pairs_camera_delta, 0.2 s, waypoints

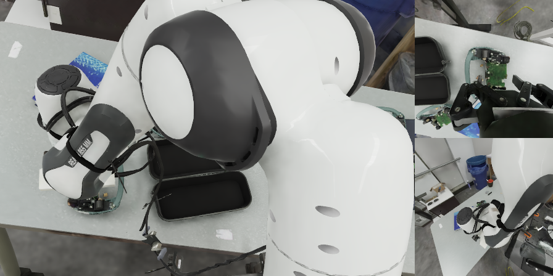R -281 92 901, -15 54 83, -98 4 -20, 82. Camera 888, 18 -54 -82

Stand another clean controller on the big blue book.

position x=-4 y=+7 z=+11 rotation rx=+0.2 ry=+0.1 rz=+0.1 grip=+1
